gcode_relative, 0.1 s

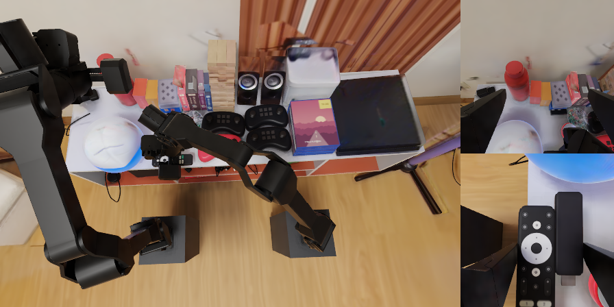R 253 217 50, -4 41 -91, 100 3 -3, 58. L 355 288 370, 78 -2 -63, -2 -100 0, 85. Camera 12 13 810, 31 -1 -95, -4 -100 -1

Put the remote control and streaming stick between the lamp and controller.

T1 G91 G1 X0.0 Y1.1 Z-1.9 A0.0 B0.0 C0.0 S15.9
